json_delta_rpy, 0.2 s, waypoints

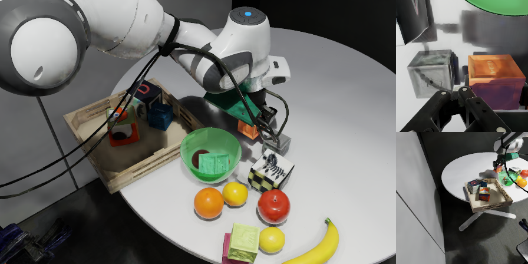R 782 -101 72, 20 -3 -98, 7 100 -2, 52. Camera 162 -402 746, 54 42 -73, 62 -79 0

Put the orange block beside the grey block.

{"arm": {"position": {"x": 16.5, "y": -3.0, "z": -35.8}, "rotation": {"roll": 0.9, "pitch": -0.3, "yaw": 3.5}, "grip": 0.14}}
